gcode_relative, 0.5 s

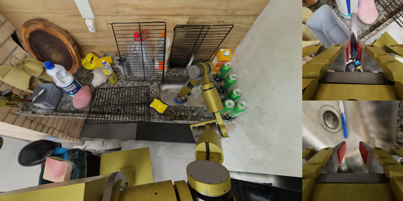R 515 -525 128, 13 22 -97, -76 65 4, 33. L 495 384 322, 23 -25 -94, -74 -67 -1, 13. Base. Camera 95 -280 916, 46 -4 -88, -14 -99 -2

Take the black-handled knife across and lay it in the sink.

T1 G91 G1 X27.0 Y252.3 Z110.6 A8.2 B-4.2 C31.9 S35.5
T2 G91 G1 X0.0 Y0.0 Z0.0 A0.0 B0.0 C0.0 S7.0
M100 (base) 0.1 0.0 0.0
